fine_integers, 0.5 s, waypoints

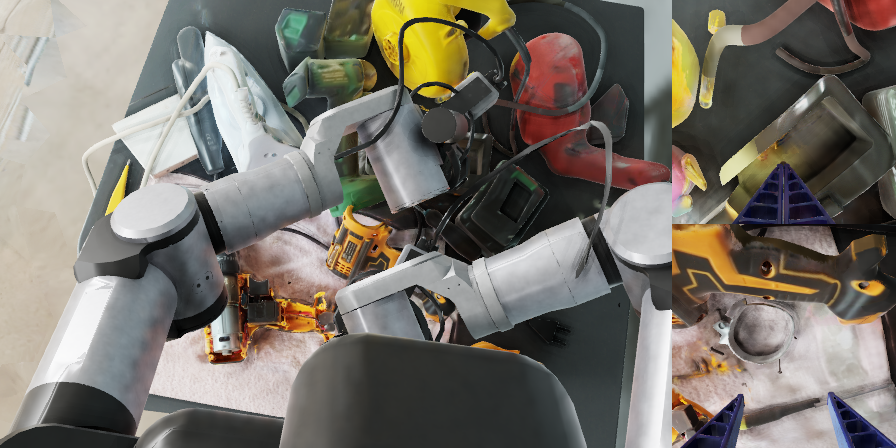R 193 -27 65, 15 -5 -99, -34 -94 0, 58. L 448 -75 49, 32 -28 -91, -67 -75 0, 3. Camera 125 27 1145, 18 2 -98, 12 -99 0
19283,-2660,6539,30603,-5429,2398,5770,44839,-7529,4859,27373,-10473,6051,316

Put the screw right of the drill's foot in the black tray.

19432,-2238,4939,30452,-5452,3008,5904,44864,-7727,3659,27311,-10502,5978,0
